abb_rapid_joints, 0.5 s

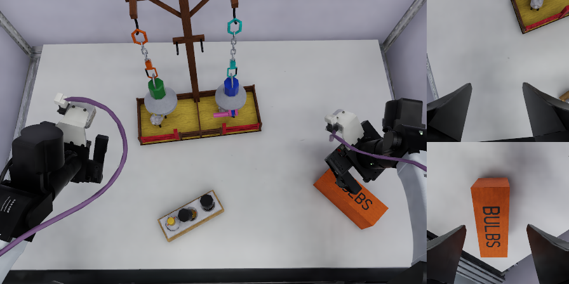R joints -13 90 74 -63 -17 -53, 297 -346 136, 25 25 -94, 68 -74 -2, 85. L joints -16 67 64 -40 -9 5, 309 255 227, 74 -4 -68, -20 -96 -17, 72. Camera 68 -35 899, 37 2 -93, 0 -100 -2
T_ROB_R: MoveAbsJ [-12.6,90.3,73.9,-62.6,-17.3,-52.8], vmax, fine, tool0;
T_ROB_R: g_MoveTo 84.5;
T_ROB_L: MoveAbsJ [-16.2,66.7,63.9,-39.8,-9.2,4.5], vmax, fine, tool0;
T_ROB_L: g_MoveTo 71.8;

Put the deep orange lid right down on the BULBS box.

T_ROB_R: MoveAbsJ [-13.5,88.1,65.6,-61.8,-9.6,-55.4], vmax, fine, tool0;
T_ROB_R: g_MoveTo 85.4;
T_ROB_L: MoveAbsJ [-4.9,67.1,72.5,-59.7,-1.8,4.1], vmax, fine, tool0;
T_ROB_L: g_MoveTo 72.2;
